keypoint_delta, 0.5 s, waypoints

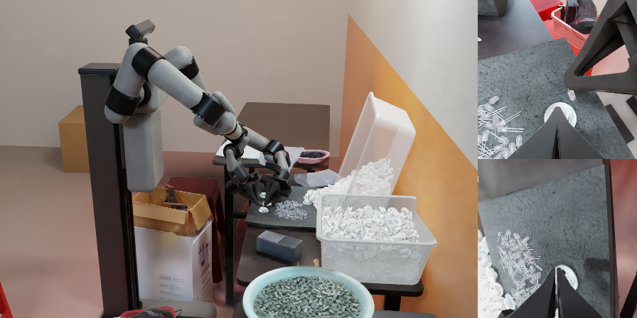R 61 779 1710, 54 76 -36, -75 63 21, 1. L 93 790 1734, -46 52 -71, -85 -5 52, 0. Camera 830, 0 34 94, 100 0 0

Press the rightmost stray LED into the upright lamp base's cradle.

R499503504496503502503498499 L502498500501502501501501501
